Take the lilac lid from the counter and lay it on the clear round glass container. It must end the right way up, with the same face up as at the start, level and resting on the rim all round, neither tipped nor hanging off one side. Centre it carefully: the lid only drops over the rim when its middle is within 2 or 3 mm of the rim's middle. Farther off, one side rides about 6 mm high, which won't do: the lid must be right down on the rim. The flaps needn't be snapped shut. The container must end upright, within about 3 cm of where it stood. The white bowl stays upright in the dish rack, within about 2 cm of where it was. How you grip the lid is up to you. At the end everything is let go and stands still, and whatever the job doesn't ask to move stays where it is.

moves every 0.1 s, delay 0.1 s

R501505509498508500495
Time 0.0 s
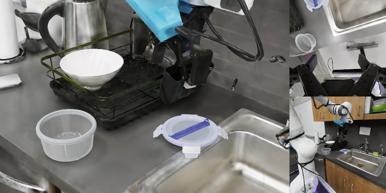C530 R506602424481597518545525414089e433513331

R502510517497516499495
R504518529496521499488
R505524537495523499492
R506524536495521499494
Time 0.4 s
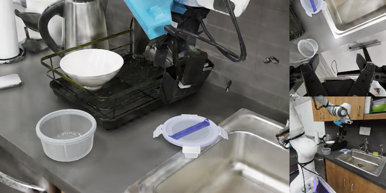C530 R506604429483597518533523408079e435513333

R508525537495520499491
R510524539495520499491
R512523541495519499491
R512524543495520499490
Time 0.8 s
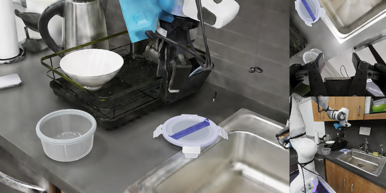C530 R506613439487598517515519403066e440514340

R512526544495520499490
R512526544495520499493
R512528544495520499491
R512529545496520499491
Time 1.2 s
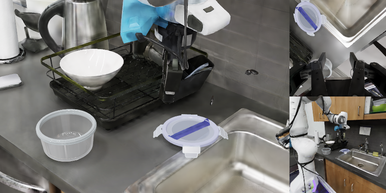C530 R508621450490598514496514401057e447515349

R511528544496519499491
R511530544496519499490
R511531543496520499491
R511532542496520499491
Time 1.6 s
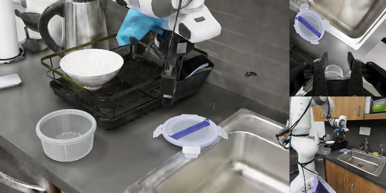C530 R509630460494599512478510403043e454519359

R510534541496520499500
R511535541496520499500
R511535539496520499500
R512538537496520499500
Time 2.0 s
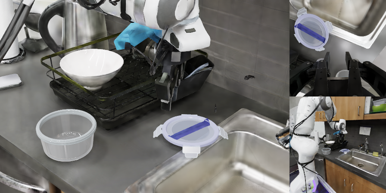C530 R510640470495599509461506408038e461525369

R512540535496520498500
R512541533496520498500
R511539528496519498500
R511535523496518498500
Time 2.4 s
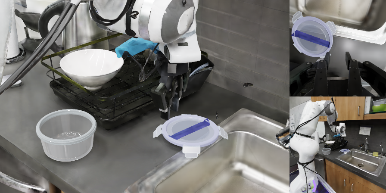C530 R511652478497600505444503417038e465533379

R510529519497516498500
R510523516498513498500
R509518514498511498500
R509514511498510497500
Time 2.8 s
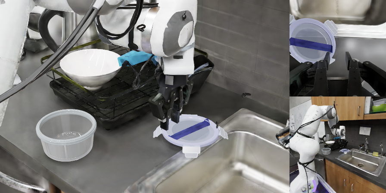C530 R512662482497600502433500426038e467539386

R508511509498509497500
R507510508498508498500
R506509507499507498500
R506509506499507498500
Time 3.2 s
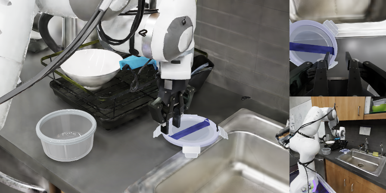C530 R512665483498600501428499431038e467542388

R506509505499507498500
R506506506499505498500
R506504506499504498500
R506502506500503498500
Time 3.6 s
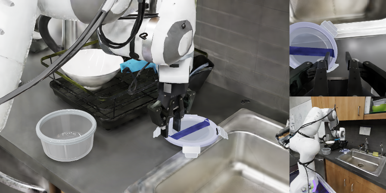C530 R512668483498600500424499434038e468543390

R506500505500502498500
R505500505
R505500505
R504500504
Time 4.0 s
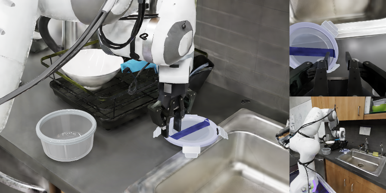C530 R513668484499600500424499435038e468544390

R503501503
R502501502
hold
hold
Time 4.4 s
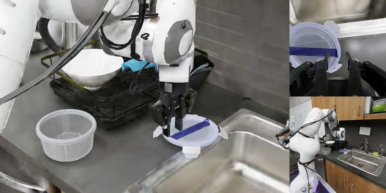C530 R514668485500600500423500436038e468545391

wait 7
R499505498
R498511497
R498515498
R498518498
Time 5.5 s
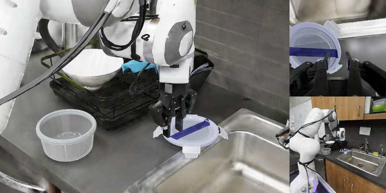C530 R514669484500600500423500436038e468545391

R499515499
R500510500
R500505500500500500462
R500502500500500500462
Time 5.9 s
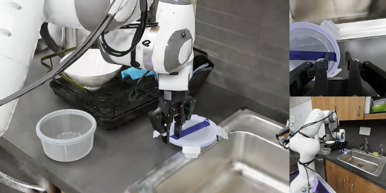C530 R513673484499600499423499436037e468547392

R500502500500500500465
R500502500500500500475
R499502499500500500485
R499502499500500500489
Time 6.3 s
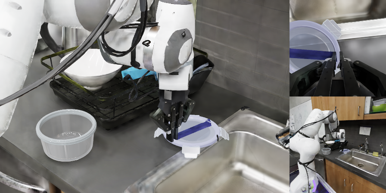C530 R513673484500600500423499436010e468547392

R500502499500500500490
R500502499500500500490
R500502499
R500502499
R500502499
R500502499
R499496497
R498489494
R494478488
R490467481500499500490
R482456467500491500490
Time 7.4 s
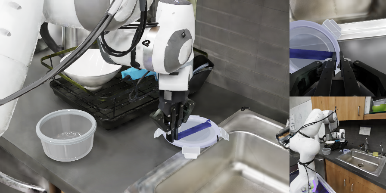C530 R513673484500600499423499436010e468546392

R475447455500483500490
R470448449501478500490
R467452447501476500490
R470460452501478500490
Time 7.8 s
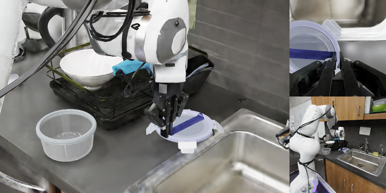C530 R508663475500600499432499427010e464537384

R470465453501478500490
R470468455501477500490
R474471460502480500490
R471472461502479500490
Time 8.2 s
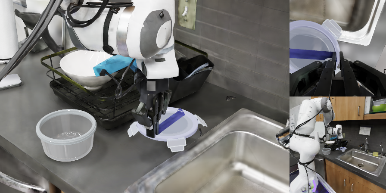C530 R500656464499600498448498415010e458527374

R468472461502477500490
R472475467502480500490
R467477468502479500490
R463480469503477500490
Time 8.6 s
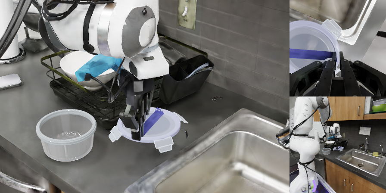C530 R492652456500600498465498406010e453521366

R469483475503481500490
R465485477503480500490
R460486479502477501490
R467488484502481501490
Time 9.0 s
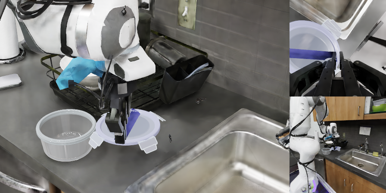C530 R482650450500600498484498401010e448518359

R462489490502480501490
R459489496503478501490
R467490498503482501490
R467491508503481501490
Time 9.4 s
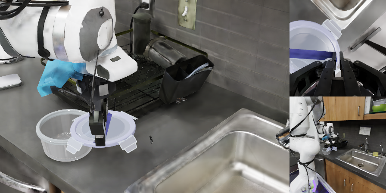C530 R471650448500600498504498400010e444517356

R470493516504480501490
R474493518504482501490
R478496522504482501490
R483497525504483501490
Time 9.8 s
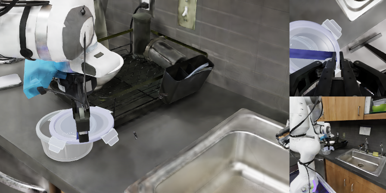C530 R463650451501600500521500402010e443516356

R487498526504484501490
R490498526503486501490
R493497520502489501490
R495496519503489501490
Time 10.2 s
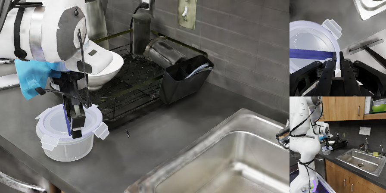C530 R459651457500600503533503406010e443517359

R497496517503489501490
R497495517503488501490
R497495516503488501490
R496495517503489501490
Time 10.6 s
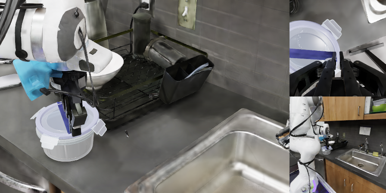C530 R458652460500600505541504409010e444518361

R496495517503489500490
R496495514503491501490
R497494511502494501490
R499494508501496501490
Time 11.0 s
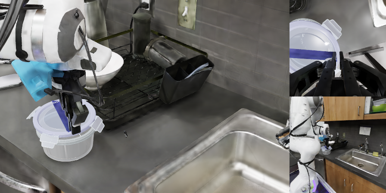C530 R457652462499600506548506412010e445519363

R499493507501497500490
R499492507501497500490
R499492507501497500490
R499493505501497500490
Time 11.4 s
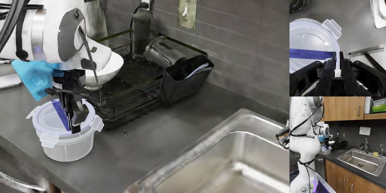C530 R457652463499600507549506413010e445519363

R500495502
R501498499
R501499498
R501499498
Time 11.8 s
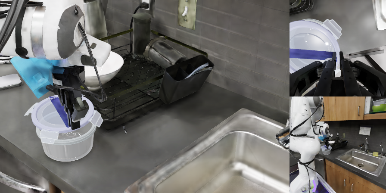C530 R457651465499600508551507414010e445519363

R500499498
R499499498
R499499498
R499499498
R500499498
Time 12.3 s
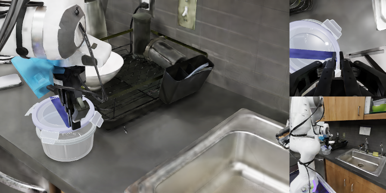C530 R457651465499600508551507414010e445519363

hold
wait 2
R502508500500500502490
R503517500499500503490
R504520500499500503490
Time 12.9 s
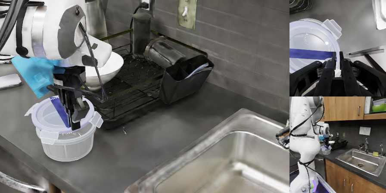C530 R457651464498600507551507414010e445519363

R503523502
R501523504
R500518508
R500515511
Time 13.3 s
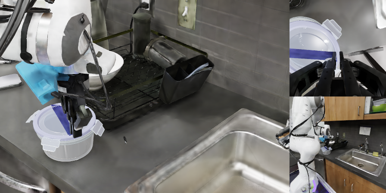C530 R458655463496600505551506414010e446520365

R500512514
R500510515
R500510515
R499510516
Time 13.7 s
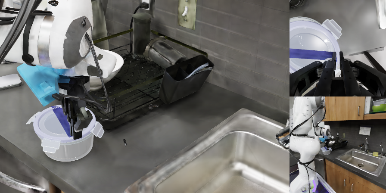C530 R457657464495600505551506414010e447521367

R499511515
R498511515
R498511514
R499510513500500499490
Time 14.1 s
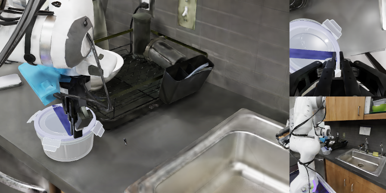C530 R457657466494600505551507414010e448522369

R499510511498500498490
R500509509496500498490
R500509507495500497490
R501509506494501497490
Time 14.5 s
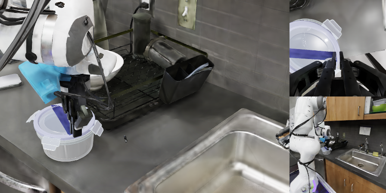C530 R457658468494600503552506415010e449523371

R502509506496502497490
R502509505497502497490
R503509504498502497490
R503508503499502497490
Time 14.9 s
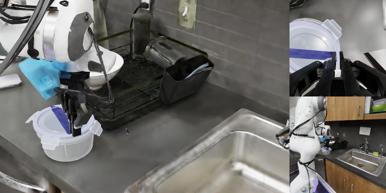C530 R456658468494600500552503415010e449524372

R503508503499502497490
R502507503499502497490
R501505503
R500503502
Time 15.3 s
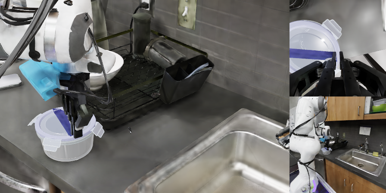C530 R457660469496600499551501414010e449524374

hold
hold
hold
hold
R500499499500500500514
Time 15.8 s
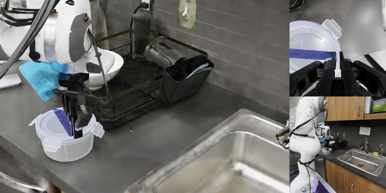C530 R457660469497600499551500414010e449525375

R500498499500500500513
R500492499500500500513
R500487499
R502472497501499500521
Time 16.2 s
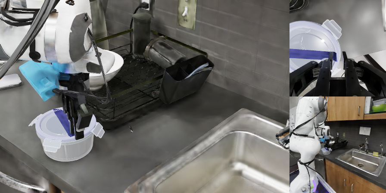C530 R457660470497600499550500414023e449525374

R502459493501499499521
R505446486501499498540
R507439479500499498540
R507445475500499499540
